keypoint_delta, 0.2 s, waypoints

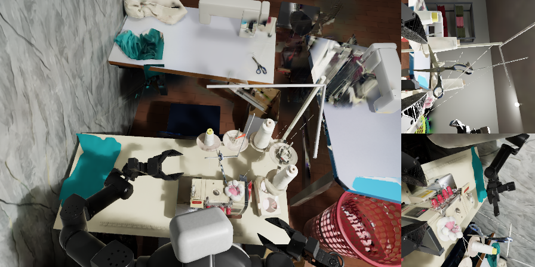R 237 1014 85, -74 44 51, 57 0 82, 59. L -83 1027 352, 97 -24 5, 8 9 -99, 80. Camera 1327, -1 90 44, 100 1 0

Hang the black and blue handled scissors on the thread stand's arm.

done
